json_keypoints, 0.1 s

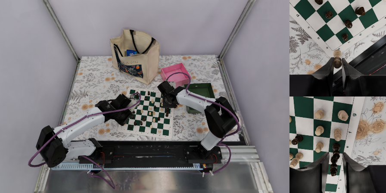R 281 -122 60, 41 -1 -91, -1 -100 1, 27. L 165 141 106, 27 -28 -92, -70 -71 1, 15. Camera -175 6 964, 50 2 -86, 0 -100 -2
{"right": {"points": [231.2, -120.9, 168.9, 281.2, -99.1, 59.5, 280.7, -145.7, 59.9]}, "left": {"points": [132.1, 174.5, 216.7, 152.5, 129.1, 106.1, 176.8, 153.8, 105.9]}}

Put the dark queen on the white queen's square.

{"right": {"points": [216.7, -135.9, 214.3, 268.2, -108.2, 106.8, 271.8, -156.1, 106.9]}, "left": {"points": [189.4, 121.5, 223.0, 220.6, 77.8, 115.3, 234.6, 92.2, 115.4]}}
